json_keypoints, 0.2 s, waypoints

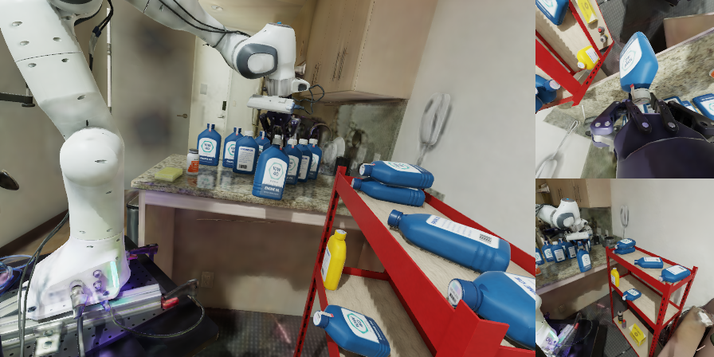R 509 -111 221, 36 10 -93, -28 96 -1, 40. Camera -196 -661 342, 75 61 -27, 66 -74 15
{"arm": {"points": [466.5, -122.9, 332.1, 518.0, -140.0, 220.9, 500.8, -82.2, 220.4]}}

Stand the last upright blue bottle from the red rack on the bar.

{"arm": {"points": [488.8, -96.2, 350.6, 537.9, -92.9, 240.6, 532.3, -72.1, 240.8]}}
